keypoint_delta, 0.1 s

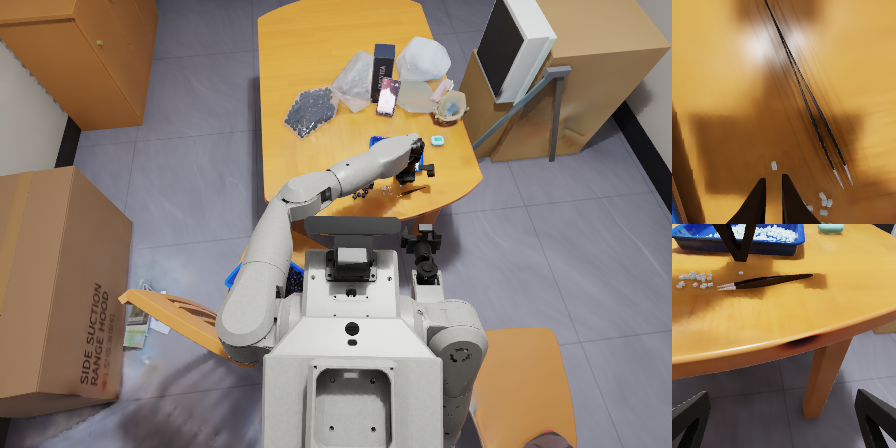R 290 1235 618, 4 33 94, 100 -3 -3, 89. L 243 1217 812, -1 100 0, -10 0 -99, 10. Camera 1249, -1 89 46, 100 1 0

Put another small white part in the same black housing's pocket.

R500500500504500500496500500 L501507499500499494501499503
